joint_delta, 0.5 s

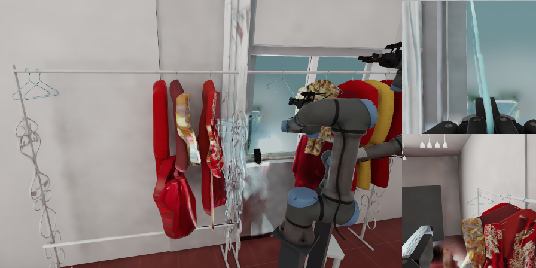R joints -63 -24 -86 -61 111 4, -5 -327 1899, 66 74 14, 75 -66 -3, 87. L joints -145 -96 -107 35 113 3, 336 -247 1644, 84 -52 19, -53 -85 2, 5. Camera -255 1110 1781, 72 -63 -28, -66 -75 0

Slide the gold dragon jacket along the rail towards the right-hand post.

L477455592412527544495
